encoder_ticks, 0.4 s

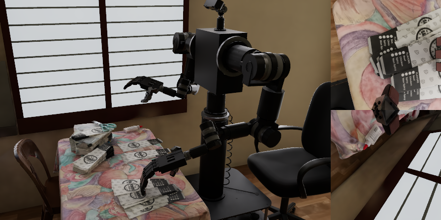R joints 95 -78 -132 -109 -90 86 63, 353 -473 239, 93 1 -38, 1 -100 0, 117, tips -37 84 168, 68 210 227, 65 238 202, 65 258 170. L joints 86 95 82 88 142 28 50, 448 342 58, 17 -81 -56, -72 -49 50, 117, tips -33 -92 163, 54 -217 211, 48 -243 186, 46 -261 153. Camera 947 1677 957, -32 -88 -34, -94 34 0
3130,1157,541,812,1019,3030,2762,117,-37,84,168,68,210,227,65,238,202,65,258,170,3030,3127,2984,3055,3663,2372,2616,117,-33,-92,163,54,-217,211,48,-243,186,46,-261,153

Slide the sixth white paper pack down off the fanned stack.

3130,1157,541,812,1019,3030,2762,117,-37,85,167,68,210,227,65,238,202,65,257,170,3016,3159,2986,3037,3692,2363,2620,117,-32,-92,163,53,-217,211,48,-243,186,46,-261,153
